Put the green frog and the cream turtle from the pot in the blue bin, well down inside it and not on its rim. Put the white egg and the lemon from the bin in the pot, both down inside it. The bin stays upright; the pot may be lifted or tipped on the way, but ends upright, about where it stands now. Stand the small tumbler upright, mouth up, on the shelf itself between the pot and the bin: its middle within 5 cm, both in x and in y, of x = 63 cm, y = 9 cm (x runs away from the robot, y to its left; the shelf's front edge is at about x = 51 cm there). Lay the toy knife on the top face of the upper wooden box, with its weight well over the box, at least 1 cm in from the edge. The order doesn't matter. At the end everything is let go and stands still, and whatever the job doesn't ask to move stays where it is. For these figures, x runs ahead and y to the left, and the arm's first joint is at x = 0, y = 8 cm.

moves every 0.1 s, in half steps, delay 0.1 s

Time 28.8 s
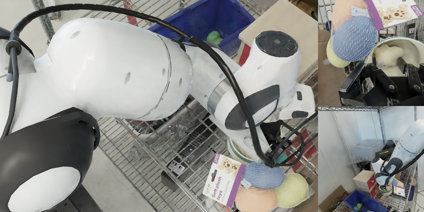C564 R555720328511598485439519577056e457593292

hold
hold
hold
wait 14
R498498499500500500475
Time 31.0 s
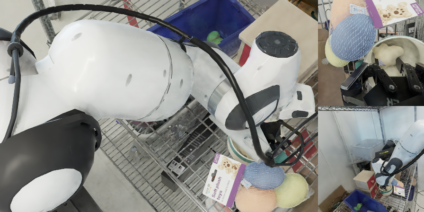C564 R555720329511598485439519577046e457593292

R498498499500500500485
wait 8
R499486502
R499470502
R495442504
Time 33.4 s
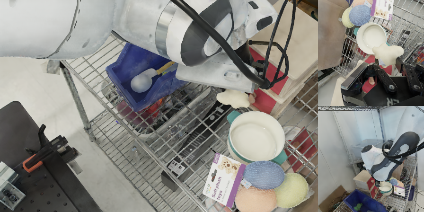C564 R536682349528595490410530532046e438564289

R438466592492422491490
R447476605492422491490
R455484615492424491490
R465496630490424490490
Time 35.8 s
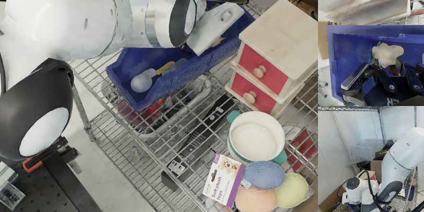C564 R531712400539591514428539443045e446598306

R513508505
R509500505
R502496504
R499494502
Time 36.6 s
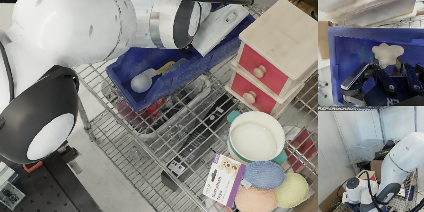C564 R533713401539591514428540443045e447602307

R495500497
R497498498
R497498498
R498498496
R498498496
R498498496
R498498496
R498498496
R499498497
R499498497
R499496497
R499496497
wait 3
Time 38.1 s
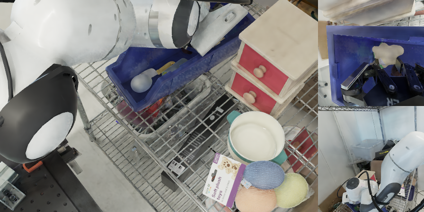C564 R533713401538591514428539443045e447601307

hold
hold
R502502501501502498517
R502500501501502498517
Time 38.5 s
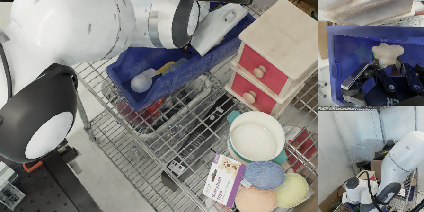C564 R533713400538591514428539443044e447601307

R502500501501502498517
R501500503501500498510
hold
hold
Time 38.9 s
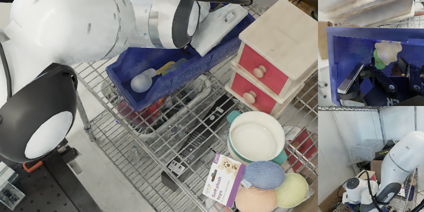C564 R533713400539591514428539443061e447601307

hold
hold
hold
hold
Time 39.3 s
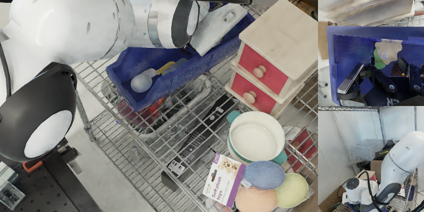C564 R533713400539591514428539443062e447601307

hold
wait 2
R494484499
R487468495
R475442491
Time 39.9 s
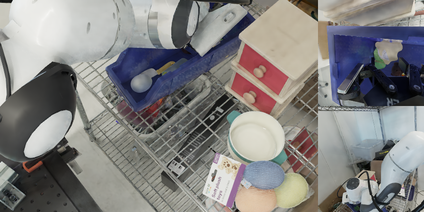C564 R533713401539591514428540443062e447600307

R465420485
R448394477498502503500
R435376469
R406380455493502517500
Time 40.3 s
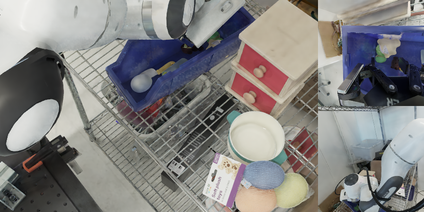C564 R529702401540590516428541444062e444590305

R380388440487504527500
R353416430481506545500
R340436422479504557500
R350456428479502557500
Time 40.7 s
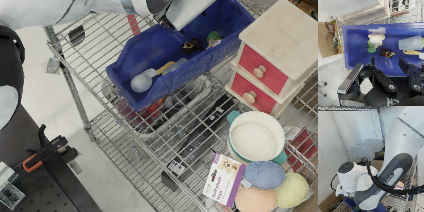C564 R514687395529595510421529446062e439574299

R368466436482498552500
R404478454489496540500
R430484469492496530500
R459490483497494521500
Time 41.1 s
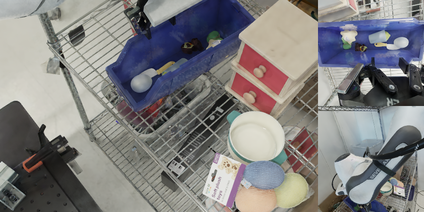C564 R497682387507600501415506447062e437566293

R475492491499494513500
R485490498501494510500
R488490500500494509500
R490488501502494508500
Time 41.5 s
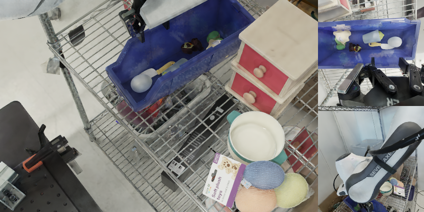C564 R494682385503600499415502447062e437565292

R489488503502494508500
R494488503500494507500
R497492501500496504500
R499496502
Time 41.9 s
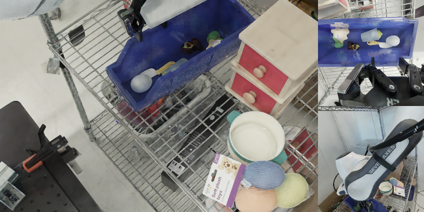C564 R493681384500600500416500446062e437565291

R501498505
R501500505
R504502505
R502502504
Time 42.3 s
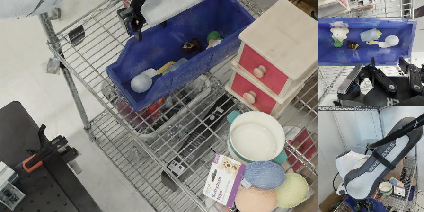C564 R492680384500600500417499445062e437564291

R502504504
R502504504
R502506504
R502506504
R501506503
R501504503
hold
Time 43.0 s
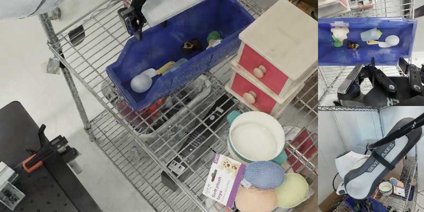C564 R493681385499600500417499445062e438565291

hold
hold
hold
hold
R492512486497496505514
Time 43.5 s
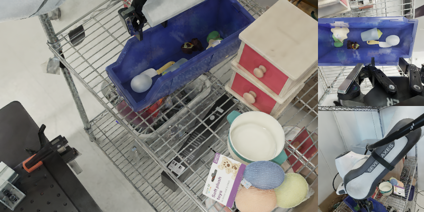C564 R493681385499600500417499445062e438565291

R484526472493492512514
R474542453488488521512
R468556440484484528500
R471552442487486527500
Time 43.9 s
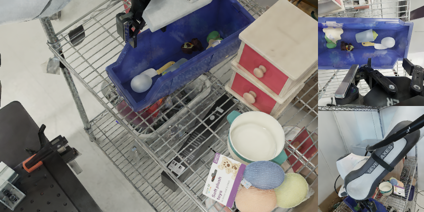C564 R490684381494600495419492442076e439566291

R476564454489488524500
R480572463491490520500
R483566474494492515500
R489576487499494511500
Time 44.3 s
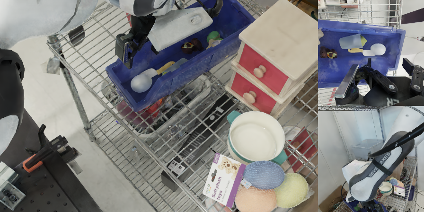C564 R486694373484598487424479438076e443570292

R497578494500496507500
R504564500
R510562503
R513556505
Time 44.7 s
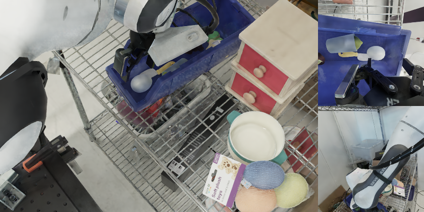C564 R483705371479596485426474438076e446576294

R516542504
R517526503
R518514501503498495500
R516504500501498494500
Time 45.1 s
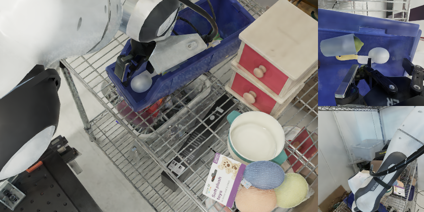C564 R483710372477596485426473438076e447580295

R516502500501498494500
R514512499501498494500
R513520498501498494500
R511530497
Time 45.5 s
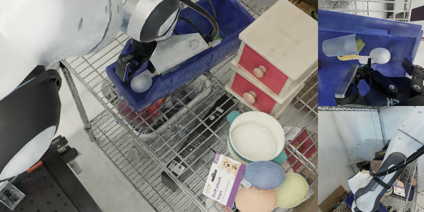C564 R484711372478596486426474438076e448580295

R508534498
R508528498
R509524500
R510520503
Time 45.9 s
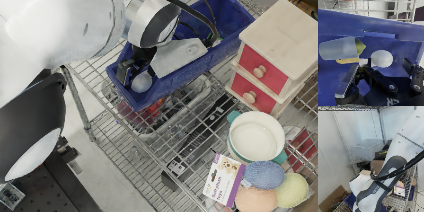C564 R484714371478596486426474438076e449582295

R510520503
R510522503
R509524500
R509520500
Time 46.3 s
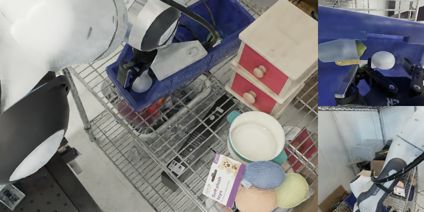C564 R484717371478596486426474438076e449583296

R508514502
R510510503
R510506503
R510504503
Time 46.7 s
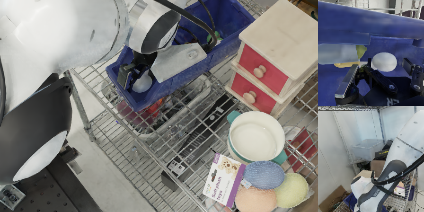C564 R484718371478596486426474438076e449584296

R509504500
R506504501
R503504499
hold
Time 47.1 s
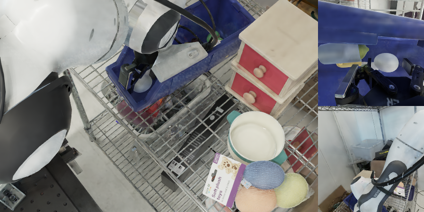C564 R485719372480597486427475437076e449585297

hold
hold
hold
hold
R498498499500502500460
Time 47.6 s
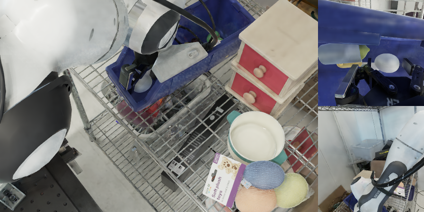C564 R485719372480597486427476437076e449585297

R498498499500502500460
R498498499500500500460
R498498499500500500464
R498498499500500500472
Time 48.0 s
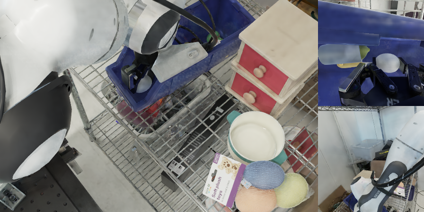C564 R485719372480597486426476437056e449585297

R498498499500500500472
R498498499500500500472
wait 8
R498478499
R498458499
R498424499
R498396496
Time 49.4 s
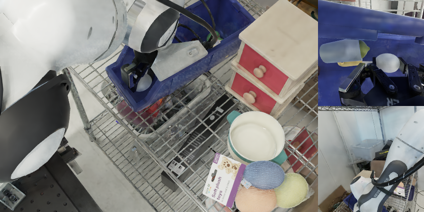C564 R486717372481597486426477437056e449583296

R496364491
R494342487
R498324480
R503316474500502504490
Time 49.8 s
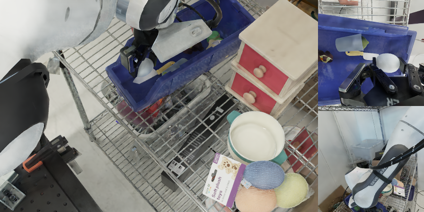C564 R487700373483598486426478436056e445574293

R547356442505500496490
R590400411509498489490
R625450382512496484490
R649486369514496480490
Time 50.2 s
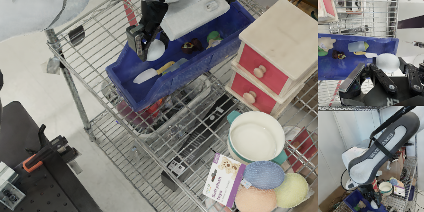C564 R496678367489599489424484438056e441563285

R660502366516494477490
R660506370517492475490
R655510381515492474490
R653514389515492474490
